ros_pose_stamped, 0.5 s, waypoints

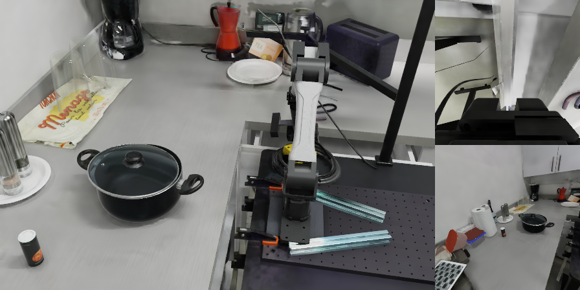R -68 -432 -5, -19 -22 -96, -1 -97 23, 5. Camera 57 845 884, 14 -80 -58, -99 -17 0
pose: {position: {x: -0.0684, y: -0.4325, z: -0.0053}, orientation: {x: 0.989, y: -0.014, z: -0.096, w: 0.115}}
gripper: {position: 0.0052}

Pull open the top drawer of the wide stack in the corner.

pose: {position: {x: -0.0014, y: -0.4718, z: -0.0107}, orientation: {x: 0.994, y: -0.009, z: -0.018, w: 0.108}}
gripper: {position: 0.0000}
